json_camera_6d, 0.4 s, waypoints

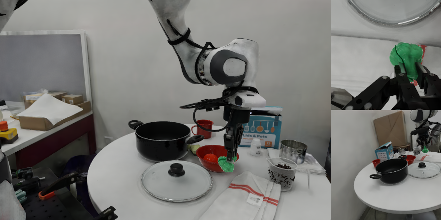R 202 145 661, -7 98 17, 55 -11 83, 20. Camera 440, 0 -96 -26
{"arm": {"position": [0.202, 0.145, 0.661], "rotation": [-0.833, -0.149, 0.533, 0.550, -0.109, 0.828], "gripper": 0.020}}

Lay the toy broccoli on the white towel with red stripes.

{"arm": {"position": [0.172, 0.200, 0.526], "rotation": [-0.845, -0.144, 0.516, 0.532, -0.119, 0.838], "gripper": 0.000}}
